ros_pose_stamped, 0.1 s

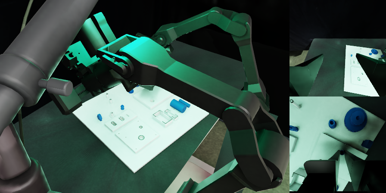R 404 -135 40, 20 5 -98, 27 -96 0, 9. L 349 248 289, 79 -1 -62, -1 -100 2, 86. Camera -68 533 652, 46 -62 -63, -80 -60 0
right_pose: {position: {x: 0.4041, y: -0.1346, z: 0.0398}, orientation: {x: -0.985, y: -0.135, z: -0.102, w: 0.013}}
right_gripper: {position: 0.0089}
left_pose: {position: {x: 0.3492, y: 0.2476, z: 0.2889}, orientation: {x: 0.900, y: 0.002, z: 0.437, w: 0.009}}
left_gripper: {position: 0.0859}

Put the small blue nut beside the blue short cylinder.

right_pose: {position: {x: 0.4040, y: -0.1347, z: 0.0439}, orientation: {x: -0.985, y: -0.135, z: -0.102, w: 0.013}}
right_gripper: {position: 0.0000}
left_pose: {position: {x: 0.3492, y: 0.2476, z: 0.2887}, orientation: {x: 0.900, y: 0.001, z: 0.437, w: 0.009}}
